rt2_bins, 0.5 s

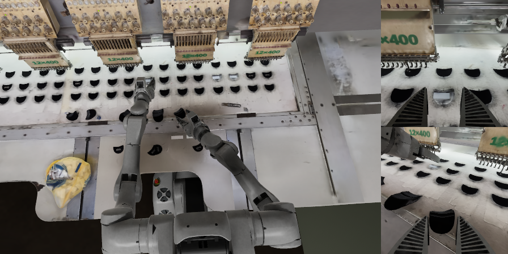R 549 37 29, 71 40 -58, 50 -87 1, 54. L 759 224 50, 85 0 -53, 0 -100 1, 68. Camera 32 26 1214, 35 -2 -94, -6 -100 0

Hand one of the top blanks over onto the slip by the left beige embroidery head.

0 126 127 126 128 128 128 152 128 128 128 128 128 128 108
